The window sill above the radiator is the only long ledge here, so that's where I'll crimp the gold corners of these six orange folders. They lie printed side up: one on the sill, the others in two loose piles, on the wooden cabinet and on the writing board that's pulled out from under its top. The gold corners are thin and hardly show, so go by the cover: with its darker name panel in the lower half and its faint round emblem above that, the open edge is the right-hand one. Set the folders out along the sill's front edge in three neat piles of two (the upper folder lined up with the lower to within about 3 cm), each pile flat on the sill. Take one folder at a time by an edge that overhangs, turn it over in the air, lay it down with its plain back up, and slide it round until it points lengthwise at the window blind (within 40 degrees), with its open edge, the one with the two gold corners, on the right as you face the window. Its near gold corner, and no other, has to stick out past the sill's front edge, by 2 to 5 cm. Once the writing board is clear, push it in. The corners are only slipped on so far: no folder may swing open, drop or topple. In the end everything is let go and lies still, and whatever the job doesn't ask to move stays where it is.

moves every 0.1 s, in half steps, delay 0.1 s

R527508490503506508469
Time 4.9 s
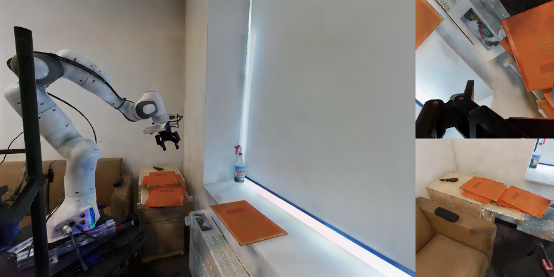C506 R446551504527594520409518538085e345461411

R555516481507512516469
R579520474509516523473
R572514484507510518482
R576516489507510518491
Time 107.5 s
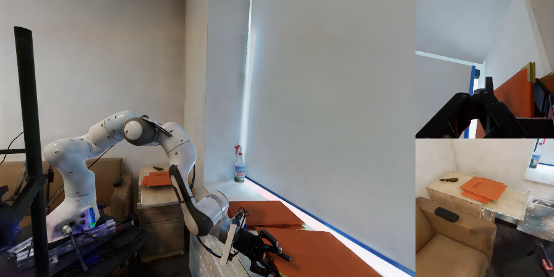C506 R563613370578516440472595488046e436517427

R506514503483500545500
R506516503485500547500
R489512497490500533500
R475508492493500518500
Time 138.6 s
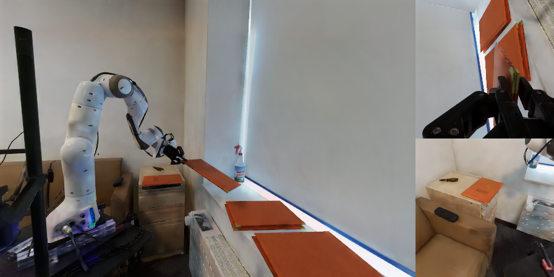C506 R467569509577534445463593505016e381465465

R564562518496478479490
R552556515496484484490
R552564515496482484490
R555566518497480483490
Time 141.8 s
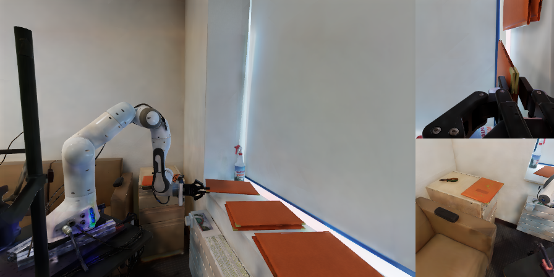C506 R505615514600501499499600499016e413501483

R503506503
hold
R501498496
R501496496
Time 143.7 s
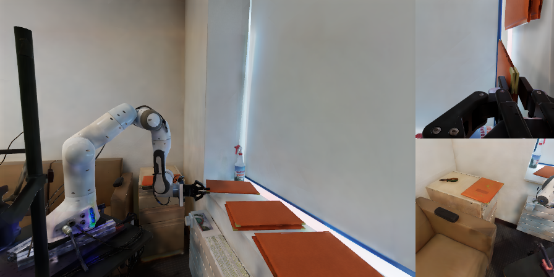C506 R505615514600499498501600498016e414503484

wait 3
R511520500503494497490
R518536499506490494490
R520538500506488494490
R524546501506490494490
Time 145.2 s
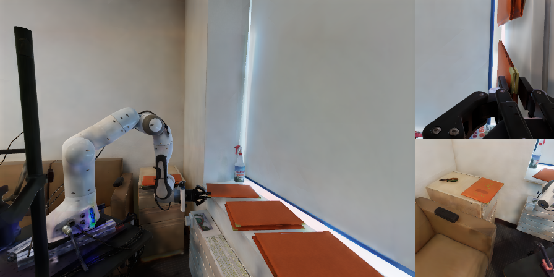C506 R507623514600499501501600499016e416510486

R524536513
R523532511
R520528508
R518524507
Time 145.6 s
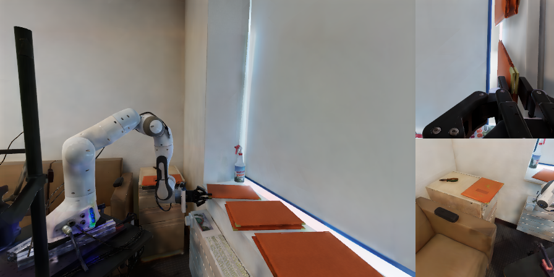C506 R508625515600500501500600500016e417512486

R517524506
R517524506497494500490
R517524506497494500490
R513522504
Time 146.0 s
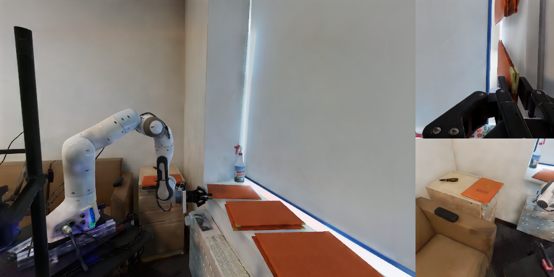C506 R509625515600499502501600500016e417512486

R508520503
R501514504
R499510504
R497506503
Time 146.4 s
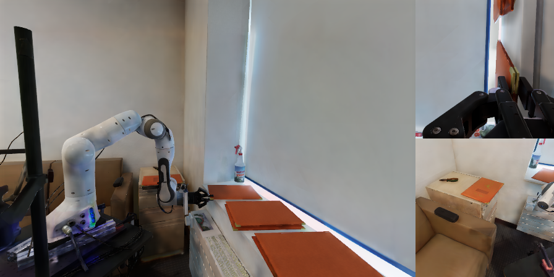C506 R511627516600499503501600499016e418515486

R496502501
R496500501
hold
hold
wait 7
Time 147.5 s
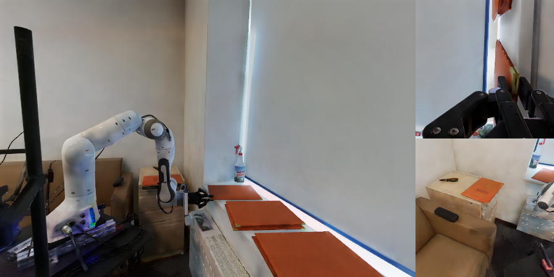C506 R511628516600499503501600499016e418515486

hold
hold
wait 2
R496498499500500500518
R497498497500500500518
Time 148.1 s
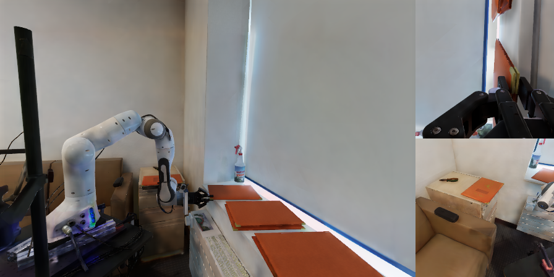C506 R511628516600500504500600498016e418515486

R499498499500500500518
R503494497501502499510
R506492497
R507492496
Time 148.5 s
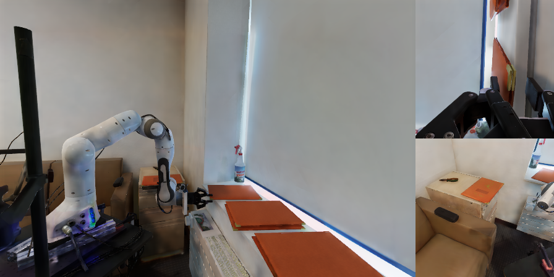C506 R510629516600501504499600498034e418515486

R506494494
R504498493
R503500494
R503500494
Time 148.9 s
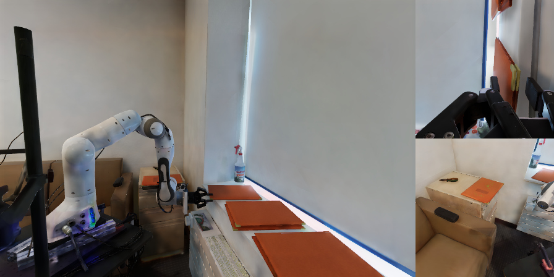C506 R510628517600500504500600498034e418514486

R503500494
R503500494
R487500496
R473500499
R462500499
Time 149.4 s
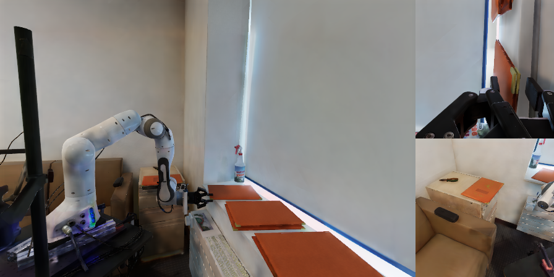C506 R510628516600500503500600498034e418514486

R456500502
R459498504
R465496504
R467494504
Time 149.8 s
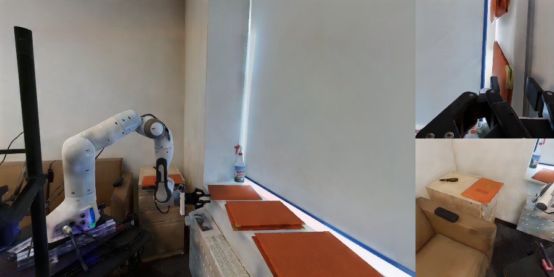C506 R506629515600500502500600498034e417514487

R467492504
R467492504
R472492506
R477492506
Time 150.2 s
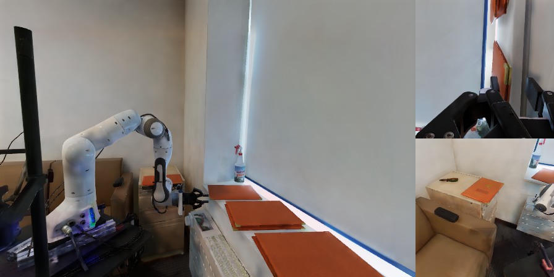C506 R503629515600500502500600498034e417514487

R483492506
R486494506
R487494507
R487494507
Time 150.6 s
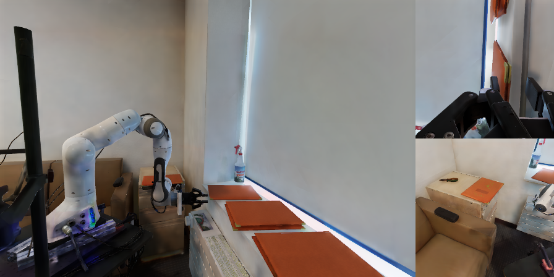C506 R502629515600500502500600498034e416513487

R489494506
R493496504
R496498501
hold
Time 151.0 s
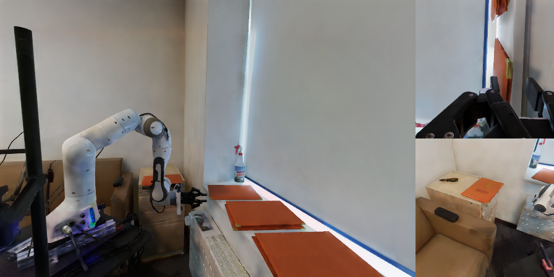C506 R500628516600500503500600499034e416513488

hold
hold
hold
R483474514503506514521
R462446530506512531521
